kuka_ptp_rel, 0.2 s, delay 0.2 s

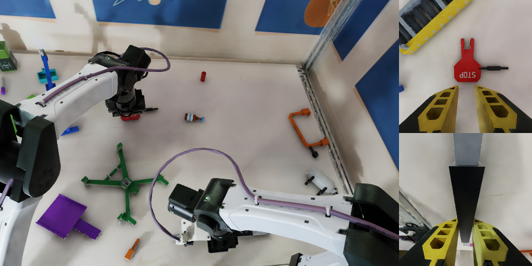R joints 58 91 48 -60 8 -31, 125 -156 17, 0 -26 -96, 100 1 0, 18. L joints -26 135 118 -56 -10 -32, 486 97 49, 32 3 -95, 14 -99 1, 24. Camera -1 -2 699, 53 -14 -84, -8 -99 12

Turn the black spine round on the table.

R: PTP_REL {A1 0.05, A2 -0.08, A3 -0.04, A4 0.00, A5 -0.01, A6 0.05}
R: GRIP(3.9)
L: GRIP(24.5)
